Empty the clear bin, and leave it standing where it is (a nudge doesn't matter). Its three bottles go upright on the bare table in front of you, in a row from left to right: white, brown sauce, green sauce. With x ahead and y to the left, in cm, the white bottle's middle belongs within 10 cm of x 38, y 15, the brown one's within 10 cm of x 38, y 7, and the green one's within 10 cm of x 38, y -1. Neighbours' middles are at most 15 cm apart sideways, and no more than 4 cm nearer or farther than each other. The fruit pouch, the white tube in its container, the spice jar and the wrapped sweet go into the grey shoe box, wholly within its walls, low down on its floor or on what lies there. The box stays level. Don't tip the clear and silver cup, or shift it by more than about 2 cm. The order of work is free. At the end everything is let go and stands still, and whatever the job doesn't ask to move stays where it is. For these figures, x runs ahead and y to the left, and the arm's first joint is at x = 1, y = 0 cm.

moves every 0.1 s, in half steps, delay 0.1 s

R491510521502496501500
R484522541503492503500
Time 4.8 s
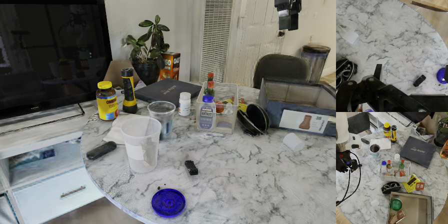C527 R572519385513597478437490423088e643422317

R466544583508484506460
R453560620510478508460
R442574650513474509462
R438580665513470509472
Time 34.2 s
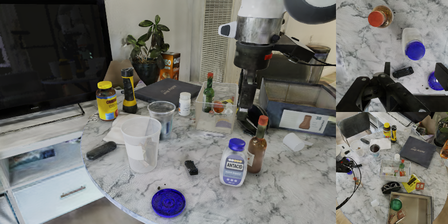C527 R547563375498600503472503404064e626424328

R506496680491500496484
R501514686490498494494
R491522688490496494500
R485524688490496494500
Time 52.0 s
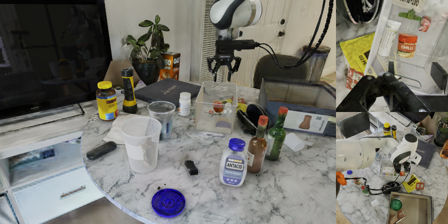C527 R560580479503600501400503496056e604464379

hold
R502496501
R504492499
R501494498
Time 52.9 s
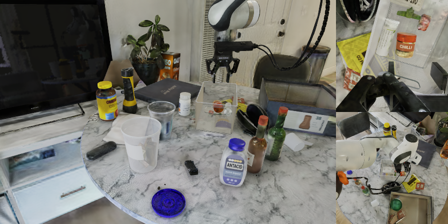C527 R559581480503600501400503496056e604466380

R503498495
R503498495
R503498495
R503498495
R503498495
R501498496
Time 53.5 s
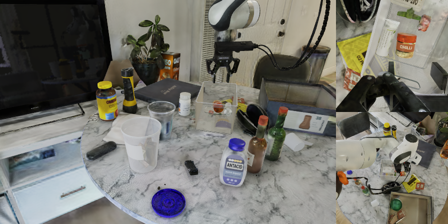C527 R559581479503600500400503496056e604466380

hold
hold
hold
hold
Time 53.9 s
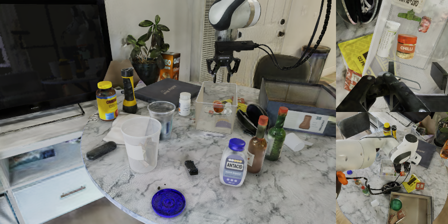C527 R560581479503600500400503496056e604465380

hold
R495522505
R492542510
R489572515502500499500
R486596524
R483608529
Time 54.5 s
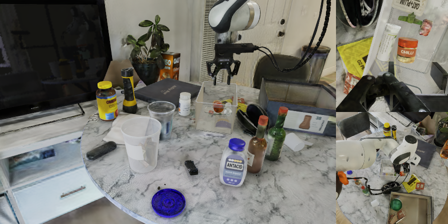C527 R560584477503600499400503496056e603467380

R482610534504500499500
R482598534
R484586535
R482574534507502502500
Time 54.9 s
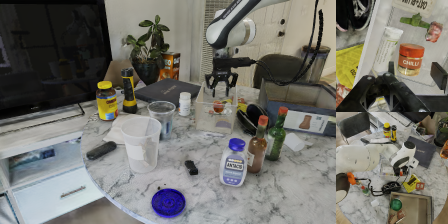C527 R560598477505600498400505495056e601475383

R483566531507502504500
R481560530506502507500
R480554528504502509500
R480548526505502511494
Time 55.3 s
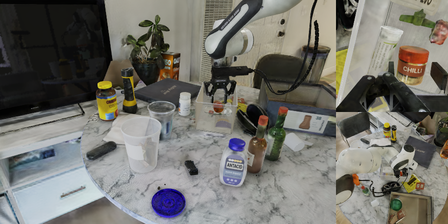C527 R559606478504600498400504495056e601481385

R481544523505500513494
R488538518505500511500
R492534510504500509500
R494526510506500507460
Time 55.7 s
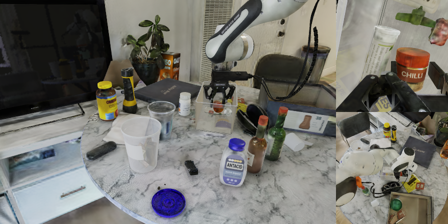C527 R558610478499600498400499496050e602483387

R494520508505500505460
R494516508505500503460
R494516508504500501460
R496516507504500501460
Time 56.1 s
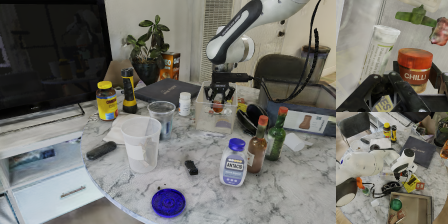C527 R558611478498600498400498496044e602484387

R496516507504500501460
R495516505
R497516505
R499516502
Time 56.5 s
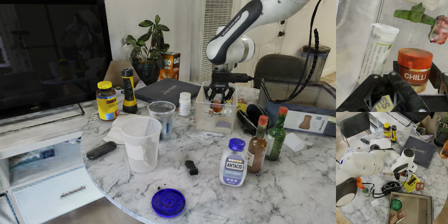C527 R557611479497600500400497496044e602484387

R501516502
R505496495
R507476488
R510432483
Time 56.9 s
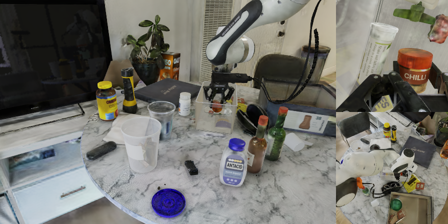C527 R557611479497600500400497496044e602483387

R513390478
R509344479
R509314481
R512316476
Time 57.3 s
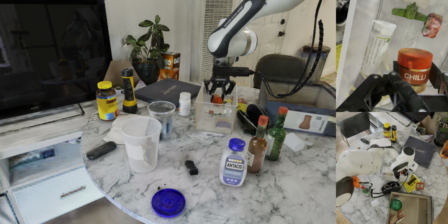C527 R557601480495600502400495496044e603476385

R517332471495498495490
R522370472494498493490
R524404473494498493490
R523442477496498491490
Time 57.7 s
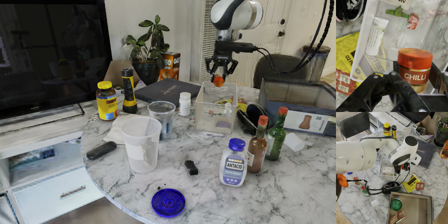C527 R556579479493600502400493496044e606463380

R522466480496498491490
R520480482496498491490
R519482485496498491490
R517480487498500492490
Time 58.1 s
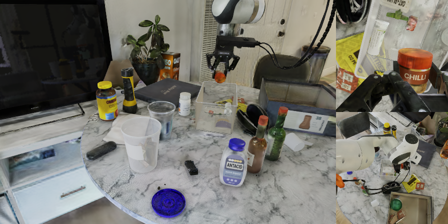C527 R556576478493600501400493496044e607461379

R518478489498500492490
R514478492498500492490
R511482493
R505488495
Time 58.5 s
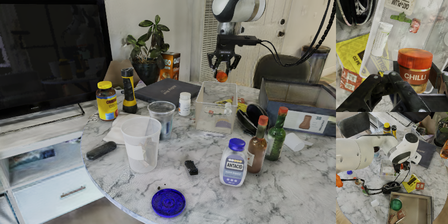C527 R558574477496600500400496495044e606460378

R501496498
hold
R500506500
R501506502
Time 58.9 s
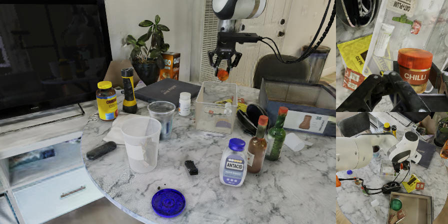C527 R559573476497600500400497496044e607459377

R499504502
R497502505
R497502505
R497502505
R497502505
R497502505
R497502505
R497502505
R497502505
R497502505
R497502505
R497502505
R520502511502502501490
R543502516502504501490
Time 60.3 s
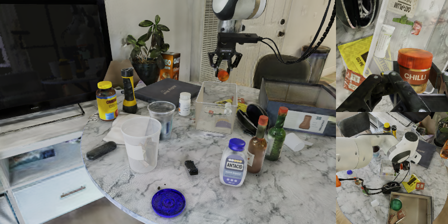C527 R559573476498600500400498496044e607459377

R591502526500510500490
R632502530500516500490
R661500532498518501490
R673496529499518502490
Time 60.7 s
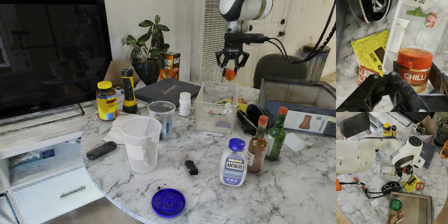C527 R571574481499600501400499502044e610458378

R672490525499518502490
R667488521499518504490
R660486518498518507490
R657488517498518507490
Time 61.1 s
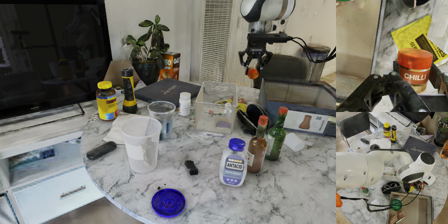C527 R599574489502600501401502513044e617458381

R655490517498520507490
R653492518498518507490
R640526521498518507490
R626558525498516507490
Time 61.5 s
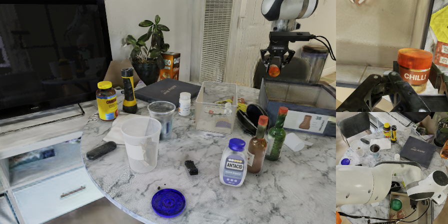C527 R624573493503600502403503524044e625458384

R583608524498510507490
R544648526500504506490
R512662524
R493662520502498506490
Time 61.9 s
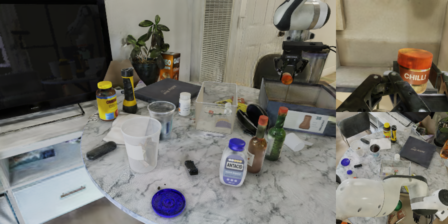C527 R640586495503600500405503531044e630465389

R486630518502498506490
R489596520502498508490
R492560519502500508490
R496538518503500510490
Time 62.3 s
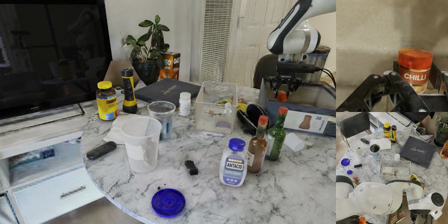C527 R639607495504600499405504530044e629477395

R497522511503500510490
R496516507503500510490
R495512505503500510516
R495508505503500510516
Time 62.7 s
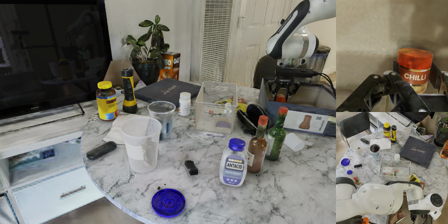C527 R639611495504600500405504530044e629481396

R495504505502500508516
R495504503500500508509
R495504503500500508500
R495504503500500508500
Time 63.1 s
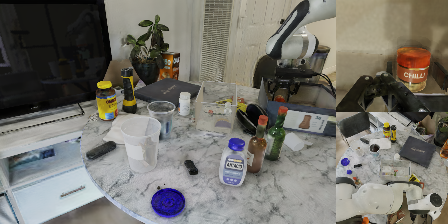C527 R639611496504600500405504530060e629481396

R497504503500498508500
R499504502
hold
hold
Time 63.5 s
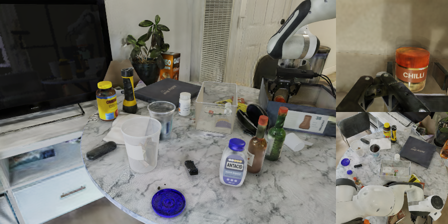C527 R639611496500600500405500530060e631481396

hold
R496500499
hold
hold
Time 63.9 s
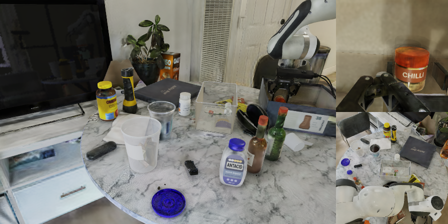C527 R638611496500600500404499530060e631482396

hold
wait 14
R501474498
R501448498
R499398498
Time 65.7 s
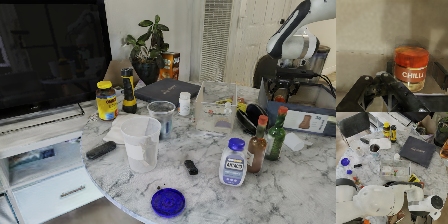C527 R638611496500600500404500529060e631481396

R499352496
R493320489
R490306478498496501500
R449336455498474499500
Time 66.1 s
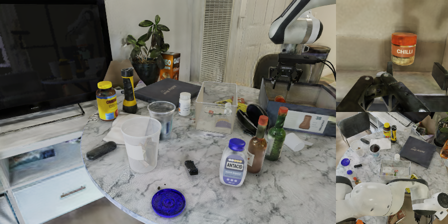C527 R638593500500600501404499529060e630473393

R411372436498452499500
R370432422497430497500
R345478414498418499500
R337508413499410498500
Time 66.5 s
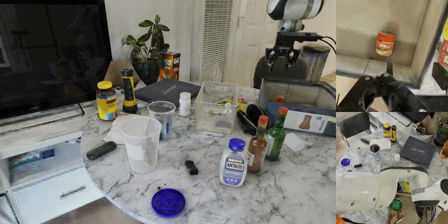C527 R625574495499600500400499507060e627460386

R340518418501406498500
R344516425504404499500
R345512431506404500500
R345508435506404500500
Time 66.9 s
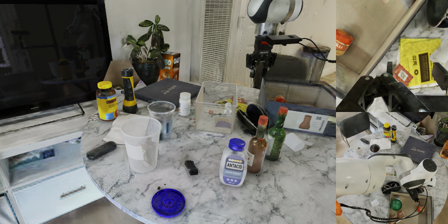C527 R598577483500600497407499462060e620456382

R343506438508404500500
R342506440509404502500
R340506443507404502500
R354508449507412502500
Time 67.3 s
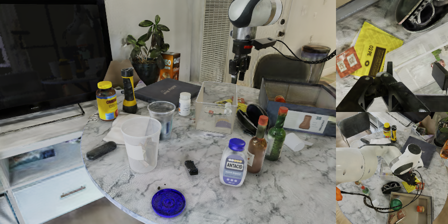C527 R573579473500600497435498424060e614456379

R365510459507418502500
R394510476507436502500
R417510491507448502500
R452508506507468502500
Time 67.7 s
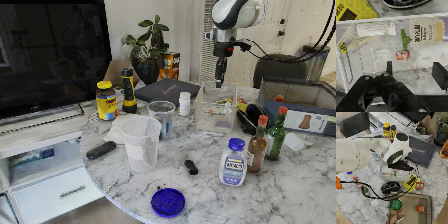C527 R554580464501600497468497405060e609457377

R475506515507480502500
R488502518507488502500
R490500517507492502500
R491500515505494503500
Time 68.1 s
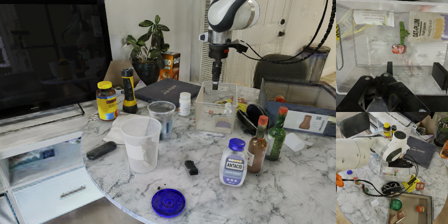C527 R551581464501600497476498403060e607458377

R491500515505494503500
R491500513505496503500
R492502510
R495502505
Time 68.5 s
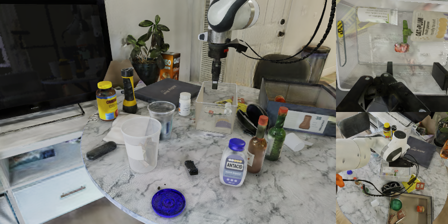C527 R550581465501600499479499402060e608459378

hold
hold
hold
hold
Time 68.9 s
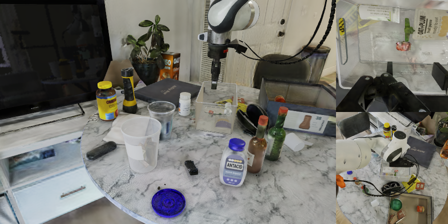C527 R549581466500600500479500402060e608460379

hold
R497522505
R492548510
R488580518500502500500
R486604524
R487612522
R491610519
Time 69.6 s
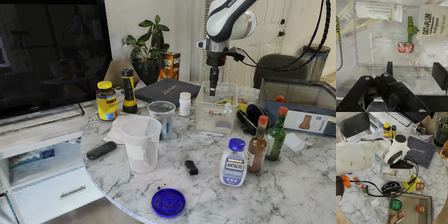C527 R549591467499600499479499402060e606465381

R494596516501504498500
R495582514
R495568512
R497562511
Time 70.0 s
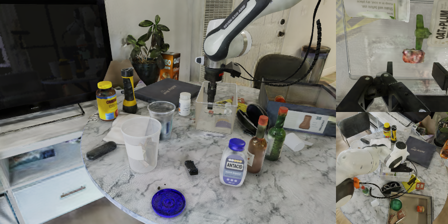C527 R548606468499600498478498402060e604476386

R498552509
R500544506
R504532499
R507522494
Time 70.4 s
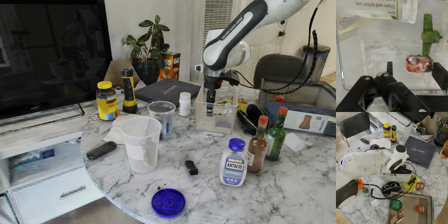C527 R548614468498600498478498402060e604481387

R507512494503502497460
R507508494503502495460
R508508492503502495460
R509510485500502494460
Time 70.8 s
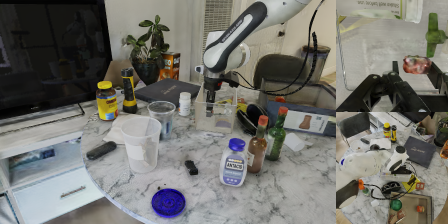C527 R548614469498600500478500402041e604482388

R509512481498502494464
R509512481498502494467
R509512481498502494467
R509512481498502494467
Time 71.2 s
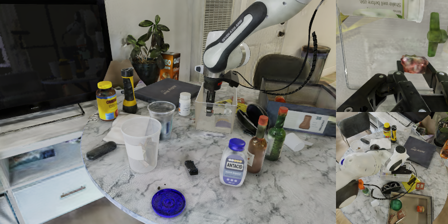C527 R548614469498600501479500402034e603482387

R509512481
R509512481
R509512481
R509512481
R514492474
R518470466
R519424464
R522378465
R520334472
R520308472
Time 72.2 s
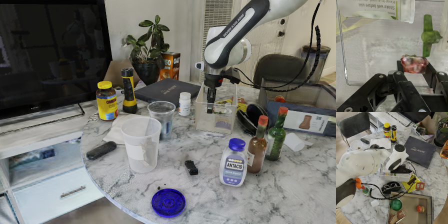C527 R548608468498600501479501402034e604476385

R522312467497504495490
R522330465495504495490
R521370463493504498490
R519406462493504498490
